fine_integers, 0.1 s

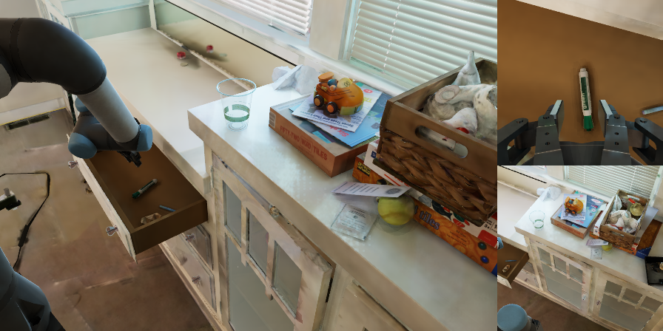R 563 565 105, 35 2 -94, 6 -100 0, 37. Camera 23 -450 908, 59 53 -61, 66 -75 0
56322,56482,10544,-30852,-893,-5528,3686

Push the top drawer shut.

51215,58624,13818,-31060,613,-4729,0
